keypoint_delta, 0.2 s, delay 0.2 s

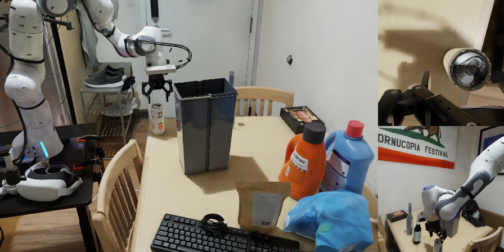R -150 690 1410, 4 97 -25, -97 -3 -26, 82. Camera 850, 0 50 86, 100 1 0

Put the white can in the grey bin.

R491515492511497504502503503
